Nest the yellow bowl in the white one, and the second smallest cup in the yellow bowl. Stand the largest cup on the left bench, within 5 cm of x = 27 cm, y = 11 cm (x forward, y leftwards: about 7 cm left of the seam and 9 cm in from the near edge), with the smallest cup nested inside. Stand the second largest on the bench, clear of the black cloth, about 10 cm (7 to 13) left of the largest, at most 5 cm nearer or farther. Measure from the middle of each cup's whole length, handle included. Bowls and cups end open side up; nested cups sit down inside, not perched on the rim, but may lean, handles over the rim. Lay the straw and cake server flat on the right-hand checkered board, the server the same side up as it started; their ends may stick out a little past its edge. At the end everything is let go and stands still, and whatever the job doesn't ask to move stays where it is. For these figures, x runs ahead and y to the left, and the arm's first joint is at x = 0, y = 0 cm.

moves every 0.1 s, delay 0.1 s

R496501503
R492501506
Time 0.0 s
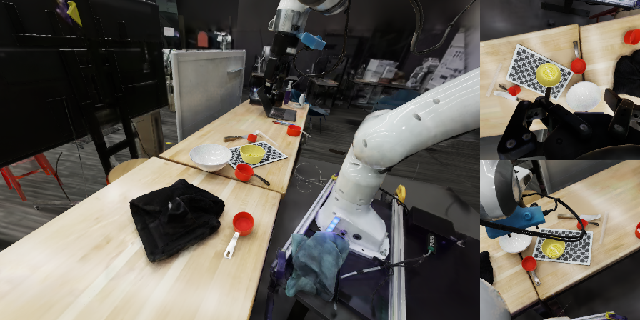C531 R528536418494600502446498416089e626473340

R482508513501500499500
R472514520
R466532524504498497500
R463548526506497494500
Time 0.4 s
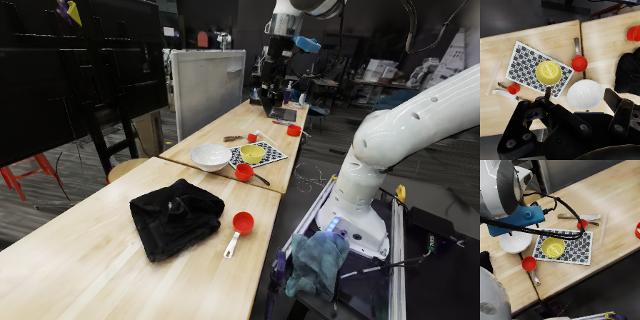C531 R524539420493600503446499416089e623471343

R468566523509496491482
R474579519511496489482
R482585514512495489469
R488586511512495489480
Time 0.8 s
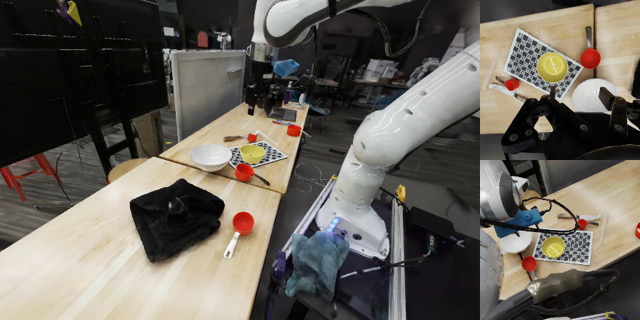C531 R515558426501599511450510414072e610465350

R493578509510496491472
R496571508508497492482
R497557507506498495484
R497547507505499497493
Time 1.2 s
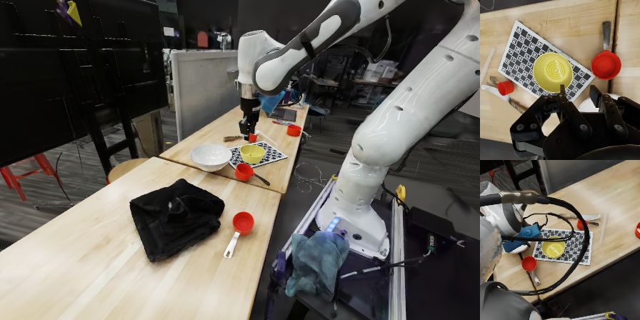C531 R513582427510597520456522413044e597462358

R497532506503500499500
R498522505
R498510505
R499504505
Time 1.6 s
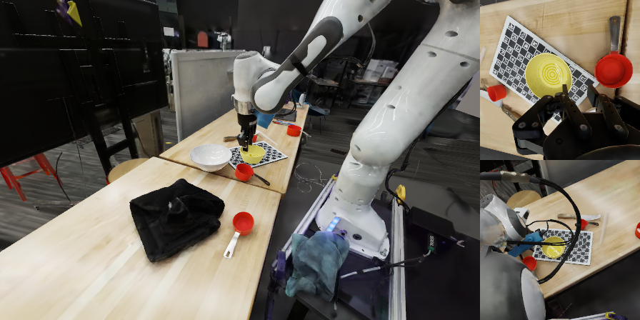C531 R513593428513597521457524413040e589462364

R499500504
R499498504
R499498504
R499498504
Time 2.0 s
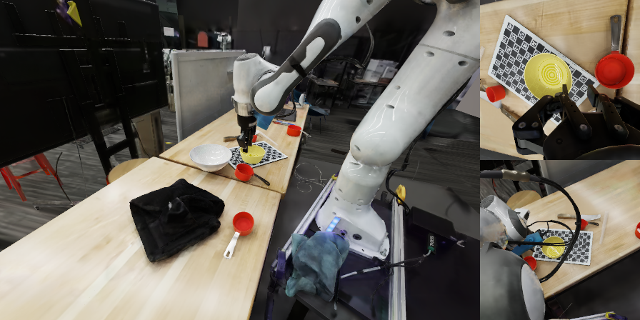C531 R513594428513597521457524413040e588462364

R500499503
hold
hold
hold
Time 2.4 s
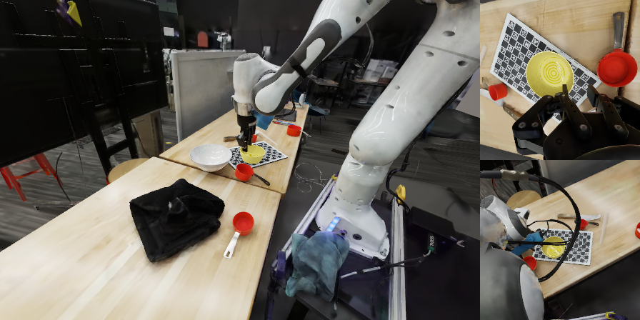C531 R512594429512597523457526414040e588462364

hold
R501504500
R502508501
R503519504
R504529506
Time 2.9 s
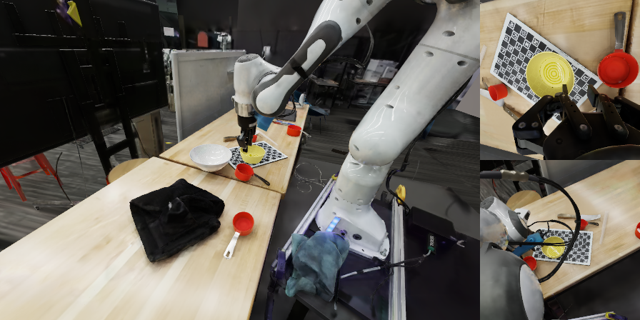C531 R513595429512597523457526414040e588462365

R503534507
R502534507
R500529506
R500525506
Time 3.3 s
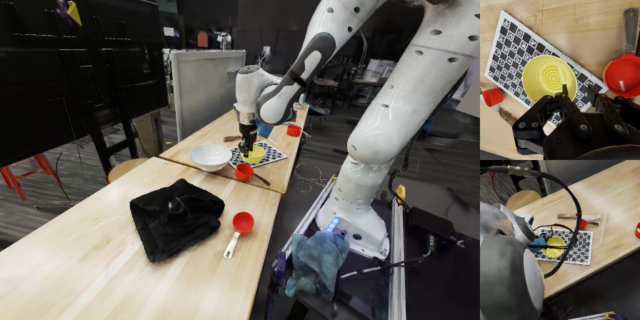C531 R515603431511596524457526414040e583463369

R499519506
R499515506
R498510506
R497506506
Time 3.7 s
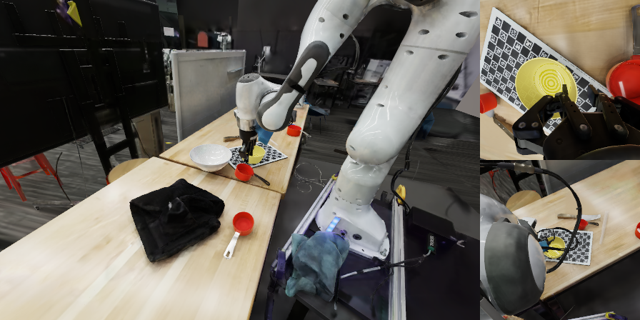C531 R515608431511597523457526413040e580463373

R497503506500500500461
R497502506500500500461
R497502506500500500464
R498502506500501500474
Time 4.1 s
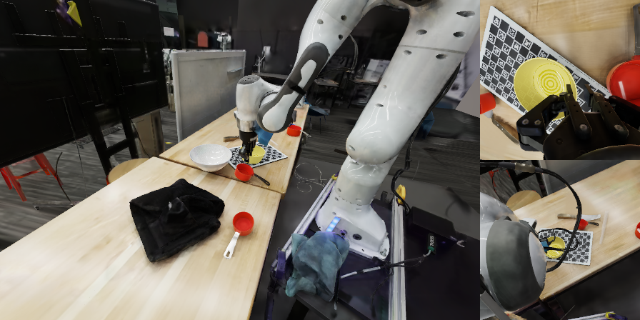C531 R515609431511597523457526413022e579464374

R498502506500501500484
R498502504500500500494
R499503502
R499503500
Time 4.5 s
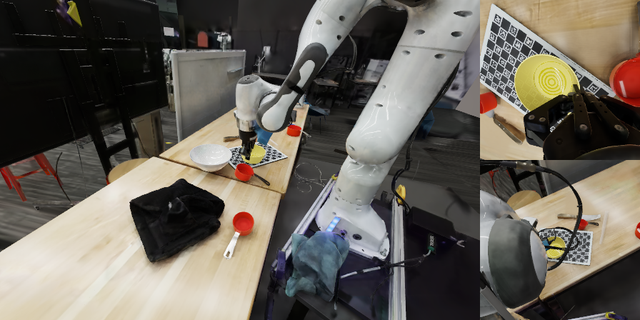C531 R515609433511597524457526414003e578464374

R500497499
R500492499
R498477497
R497462496
R486447489
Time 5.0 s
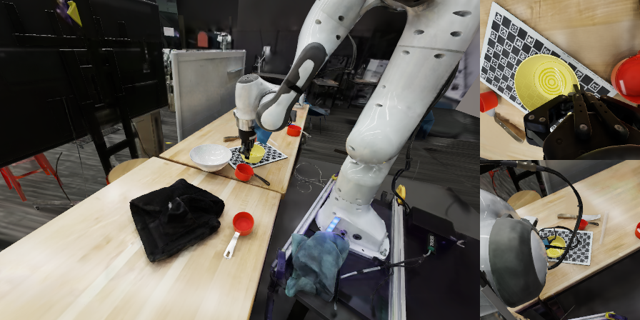C531 R514608434511597523456526414003e579464374

R478436482
R460438470
R446445460
R436460454
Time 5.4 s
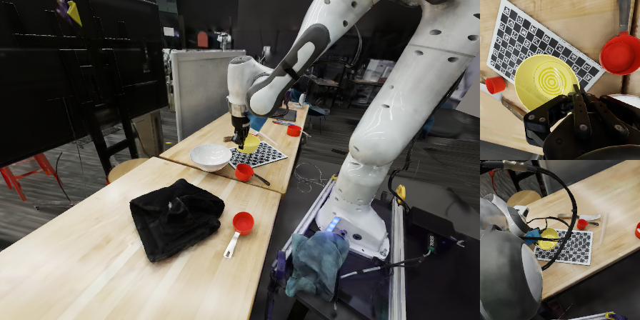C531 R504594431510596524456526414003e582463368

R430473452498500497497
R432485455498501497497
R435494459497502497497
R446503467497502497498
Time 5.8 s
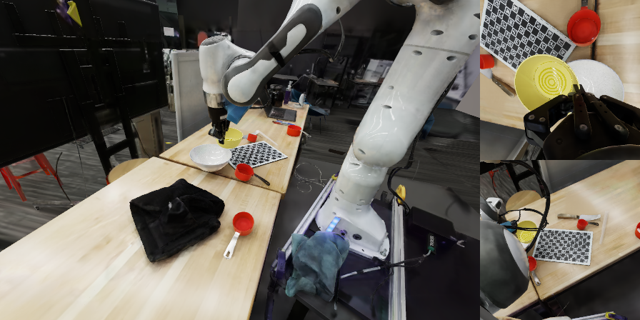C531 R484585418508596526457527414003e578463368

R456508474497502497497
R472510483498501496497
R485509489499501496498
R495504493499500497498
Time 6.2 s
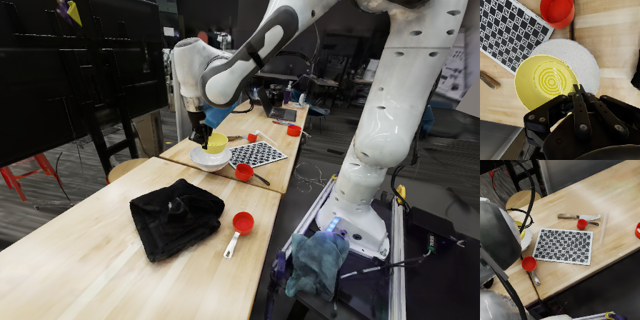C531 R470588412509597524456525414003e568466373

R500498494
R502493494
R502491494
R503491494
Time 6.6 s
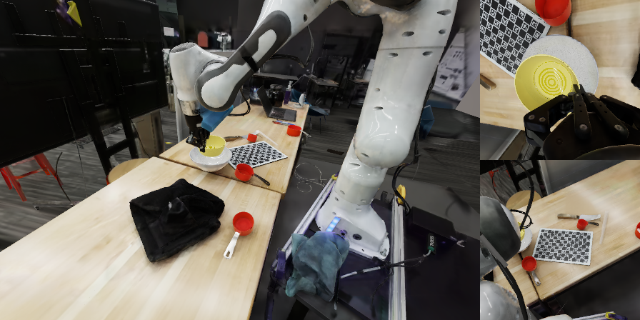C531 R469591411510597523456525414003e565468375

R504492494
R504494495
R504495497
R504496498
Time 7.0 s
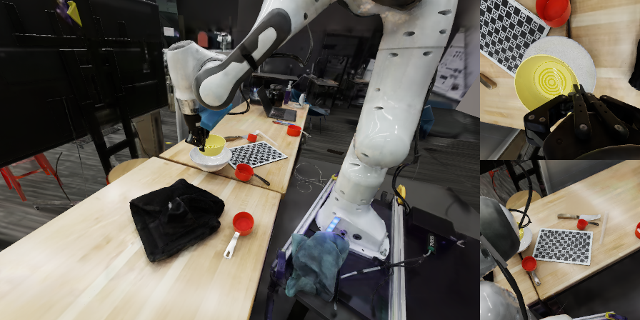C531 R469589410511597523457526413003e565467374

R503498499
R502499499
R502501498
R502502498
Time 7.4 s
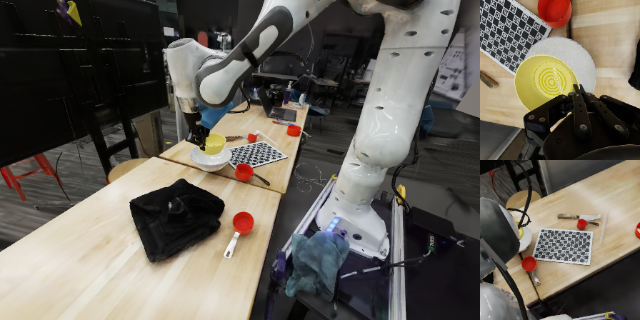C531 R469588410511596524457526414003e565467374

R502502498
R502502498
hold
hold
hold
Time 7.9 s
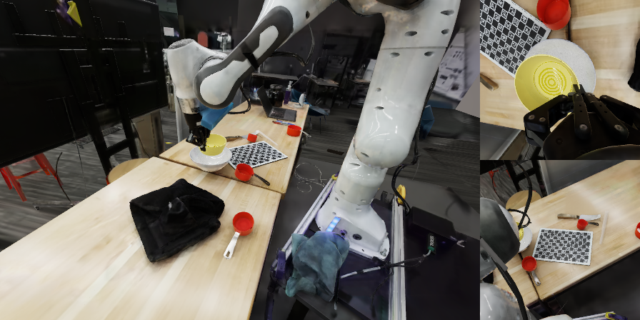C531 R470589410512597523457526414003e565467374

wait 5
R498506500
R497511501500500499497
R497524501
R496537501499500498498
R495543502
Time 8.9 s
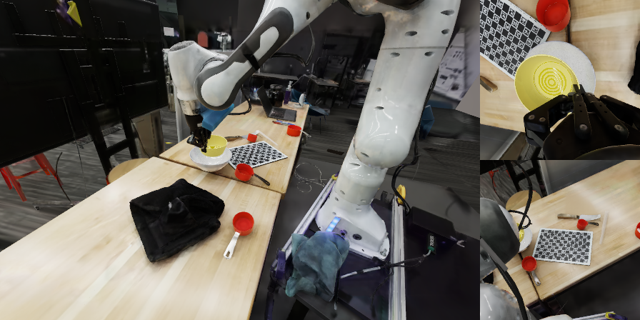C531 R471591409512597522457526413003e565467374

R494544504
R493537507
R493529508
R493519508
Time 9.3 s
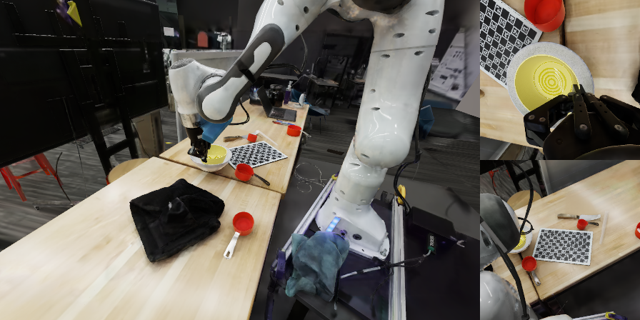C531 R471601408514597520458524413003e560470377

R493512507
R493508507
R493506507503500501497
R493506507503500500514
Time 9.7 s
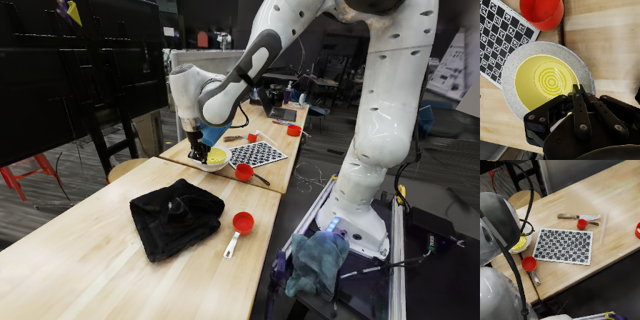C531 R471604408514597520458524413003e558471378

R494506507503500500514
R494506506502501500512
R494505504
R495504502
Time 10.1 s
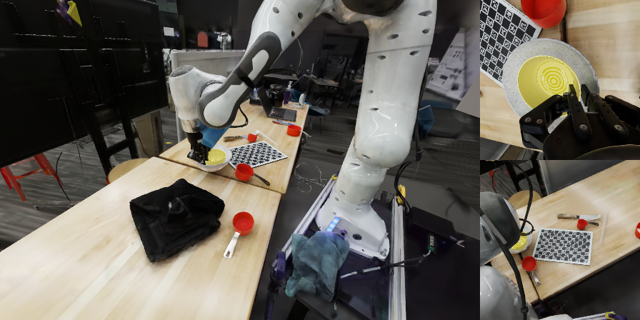C531 R470604410514596522458526413017e558471379

R496502500
R498501500
hold
hold
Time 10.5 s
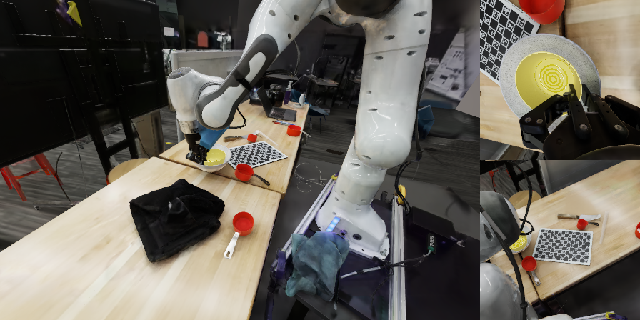C531 R469606410514596522457526413016e556472379

R501498500
R501498500
R502499500
R502499500
R502499500
R502499500
R502499500
R501494499
R500489497
R499476495
R499464491
R508462480499497499500
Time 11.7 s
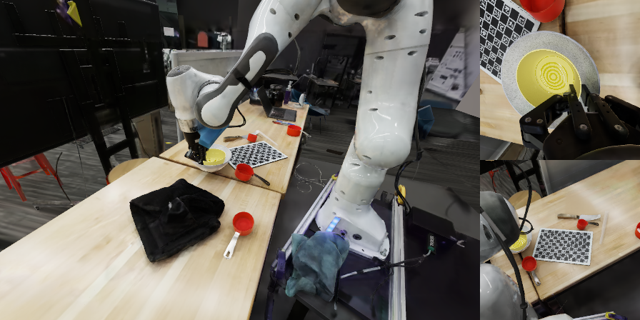C531 R468603410513596523457526414016e557471379

R516464468498495498500
R530474452497486495500
R541484441496479493500
R549491434495470492519
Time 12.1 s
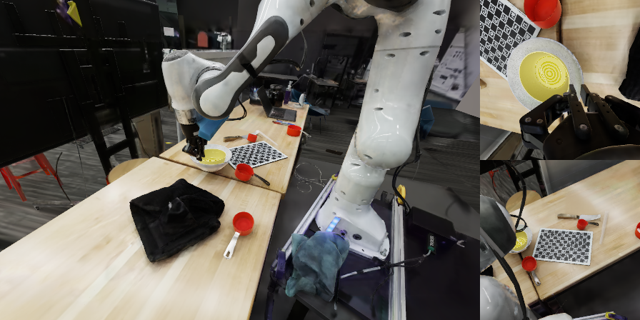C531 R469594402512596524464526411016e563468373

R552494433495464491519
R553495435494461490533
R552495437494459491523
R550495438494458491530
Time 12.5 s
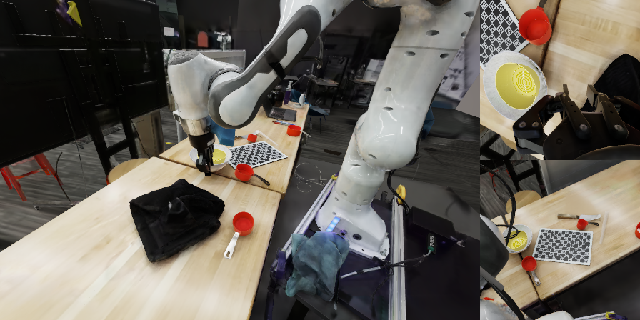C531 R480594381513596523500523403043e572464365

R549495439495458492521
R548495439495458492533
R547496440495459492527
R545499444496464493522
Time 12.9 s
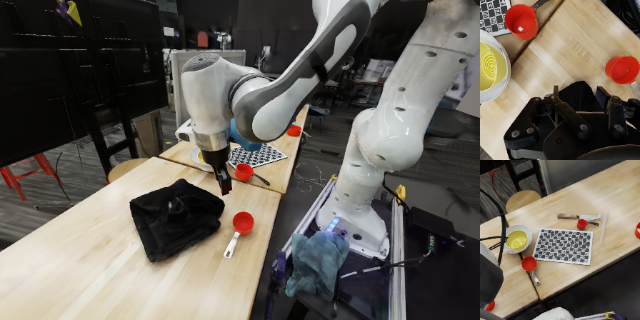C531 R492594361512597523543516411072e583463358

R543503448497470494512
R537510459498479495500
R530516468498486496500
R520517482498492498500
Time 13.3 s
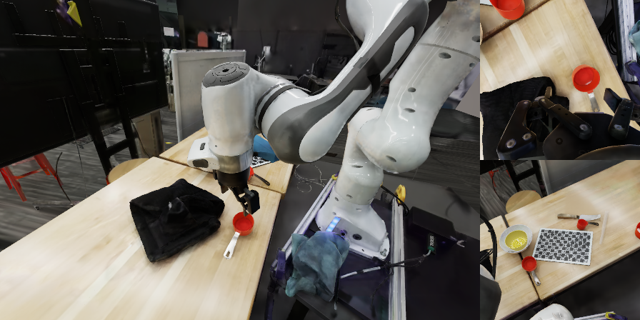C531 R503595345510596525568511427089e590462355

R512516490498495499500
R506512495497498499500
R504509497
R502506497
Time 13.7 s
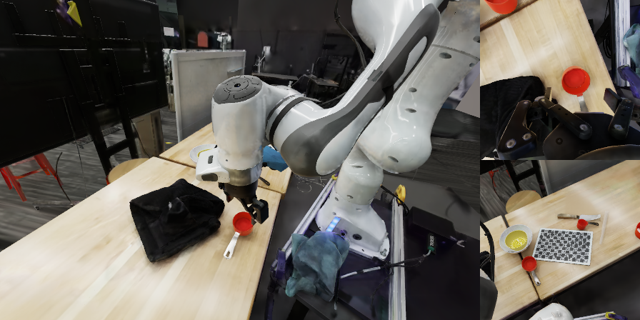C531 R506599342510596525571511430089e591462354

R502505497
R501504498
R501504498
R502504498
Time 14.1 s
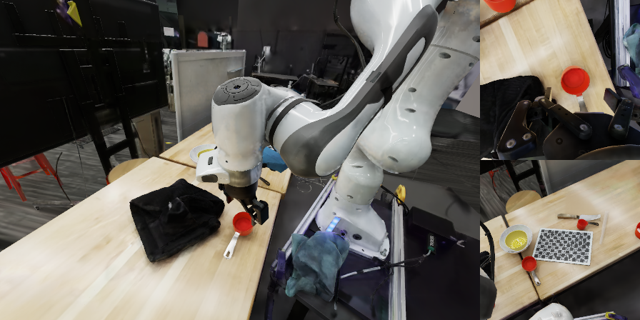C531 R507599342511596525571510431089e590462354

R501503499
hold
hold
hold
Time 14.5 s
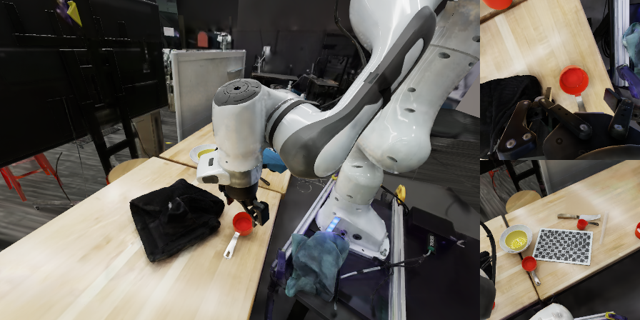C531 R507600341511597523572509431089e590462354

hold
R501505502
R502511504
R503523507
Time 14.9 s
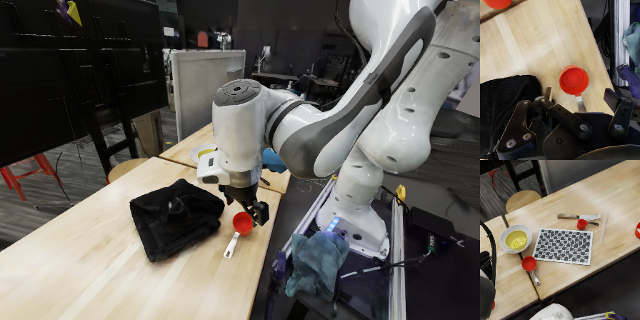C531 R507601341511597523572508431089e589462354

R504532509
R503532510
R503529508
R501523506
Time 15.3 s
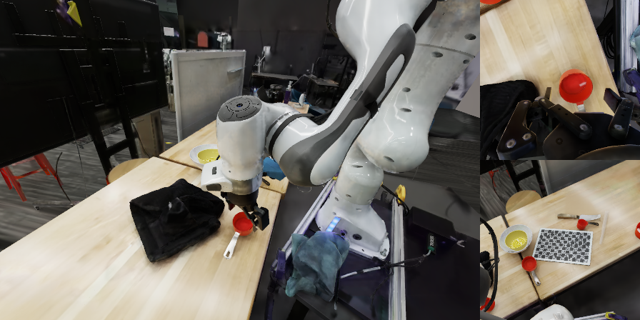C531 R508608344511597522572507431089e584463355

R500518504
R499512503
R499507503503500501500
R498503502503500501500
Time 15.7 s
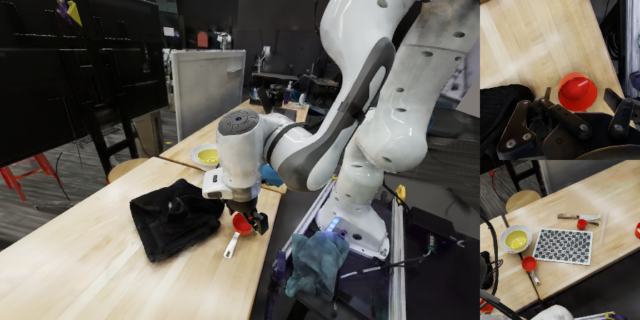C531 R509614345512597521572506431089e578463356

R498501502503500502500
R498500502503501502460
R498500503503501502460
R499500502502501501460
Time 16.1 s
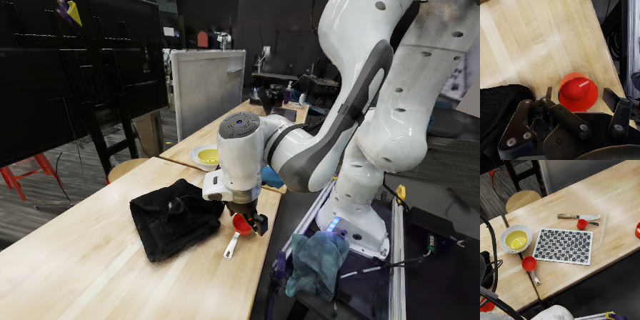C531 R509614345511597523572508431081e577463357

R499501501501500500460
R500501501500500500460
R500501501500500500460
R500496501500500500460
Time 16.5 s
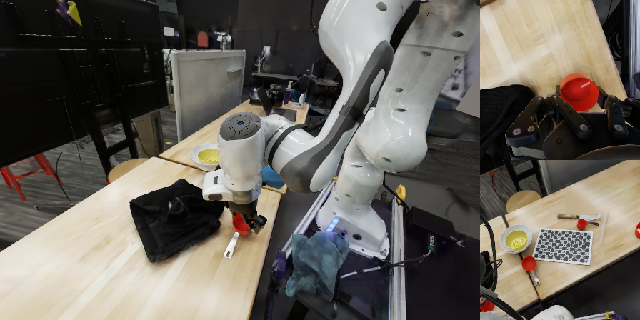C531 R509614345510597524572509431062e577463357

R500490500500500500460
R499474503
R498458505
R493442521498503502490
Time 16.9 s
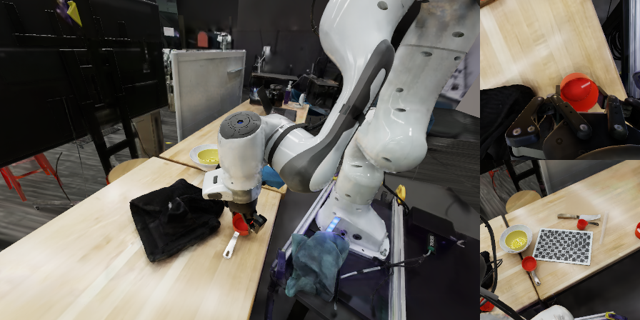C531 R508613345510597523571509431062e580463356

R487432535497504504490
R481436554494509508490
R478444567491512510490
R476459576488515511490
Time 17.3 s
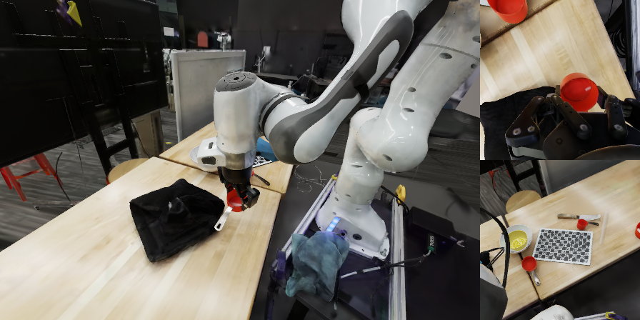C531 R502598356506598520565511425062e592462355

R476471580486516511490
R472481579485517511490
R467487578484517511490
R463491577483516511490
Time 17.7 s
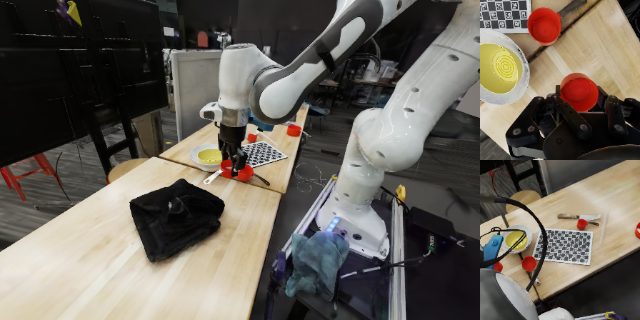C531 R495589382497600509548509413062e596462358

R459496577483516510490
R459500574485513508490
R459502570487510506490
R463506557491505504490
